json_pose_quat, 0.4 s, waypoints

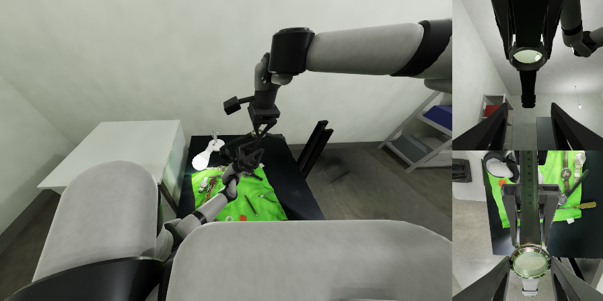R 429 -43 429, 0 0 -100, 100 7 0, 41. L 429 -58 359, 3 -54 84, -100 -6 -1, 43. Base. Camera 63 62 710, 70 0 -71, -1 -100 0
{"right": {"position": [0.429, -0.043, 0.429], "rotation": [0.003, -0.683, -0.731, 0.000], "gripper": 0.041}, "left": {"position": [0.429, -0.058, 0.359], "rotation": [0.656, 0.203, -0.195, 0.700], "gripper": 0.043}, "base": [0.000, 0.000, 0.000]}

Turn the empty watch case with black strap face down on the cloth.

{"right": {"gripper": 0.000}, "left": {"position": [0.432, -0.061, 0.366], "rotation": [0.658, 0.193, -0.184, 0.704]}}
